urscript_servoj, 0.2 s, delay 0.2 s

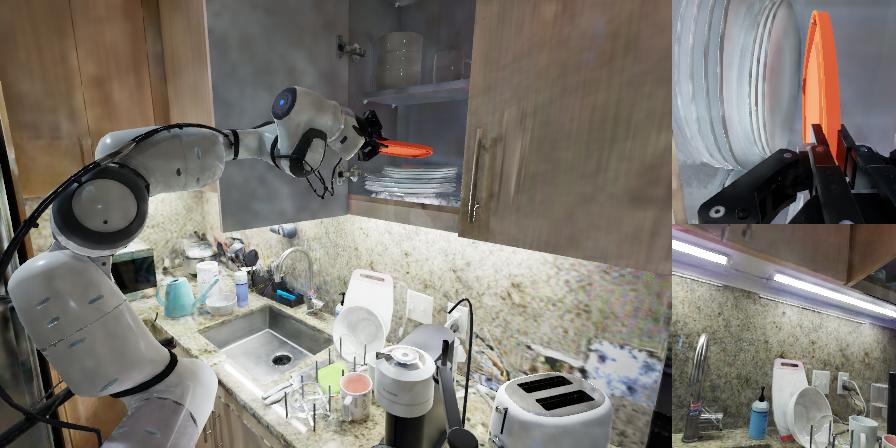R joints -72 -28 45 -108 34 165 73, 619 -201 809, 89 -41 -21, 20 -7 98, 12. Camera -329 -386 800, 92 31 -22, 32 -95 0
servoj([-1.2503, -0.4812, 0.7840, -1.8793, 0.5903, 2.8855, 1.2710])
rq_move(220)

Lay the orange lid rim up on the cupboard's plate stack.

servoj([-1.5343, -0.2923, 1.0969, -1.7225, 0.3948, 2.9721, 1.4136])
rq_move(254)
